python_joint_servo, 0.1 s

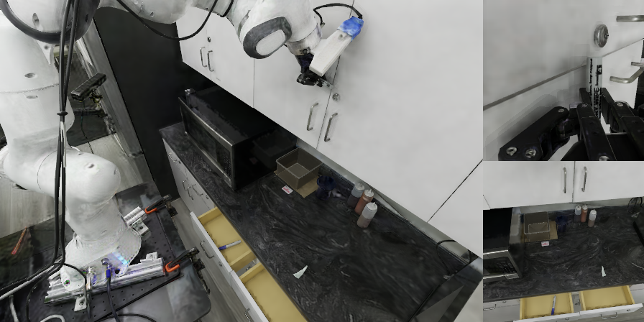R joints 41 10 -47 -108 27 151 -117, 732 -38 719, 61 5 -79, -79 -5 -62, 16. Camera 144 -528 1036, 38 64 -67, 85 -52 -1
arm.servo_j([0.717, 0.169, -0.816, -1.889, 0.465, 2.628, -2.049])
arm.gripper.move(0.016)

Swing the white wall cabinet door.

arm.servo_j([0.710, 0.197, -0.813, -1.867, 0.470, 2.621, -2.040])
arm.gripper.move(0.000)
